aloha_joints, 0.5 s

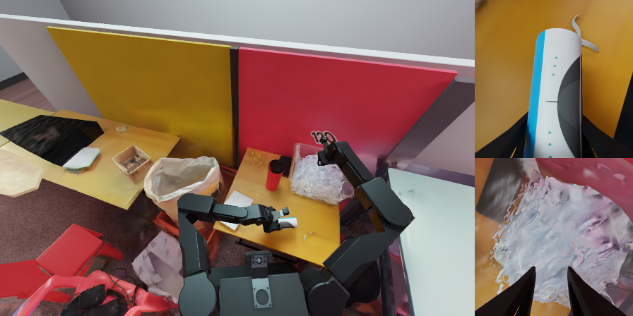R joints -126 50 119 -69 -109 -9 81, 541 -404 173, 29 3 -96, 10 -100 0, 35. L joints 86 -11 -78 121 88 21 -63, 278 -133 63, 2 -63 -78, -100 -5 1, 46. Camera -68 70 942, 66 -3 -75, -6 -100 -1
[1.502, -0.200, -1.369, 2.106, 1.539, 0.374, -1.099, 0.46, -2.195, 0.877, 2.075, -1.205, -1.909, -0.149, 1.415, 0.35]

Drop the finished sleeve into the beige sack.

[1.509, -0.197, -1.366, 2.113, 1.541, 0.369, -1.100, 0.36, -2.195, 0.877, 2.075, -1.205, -1.909, -0.149, 1.415, 0.35]
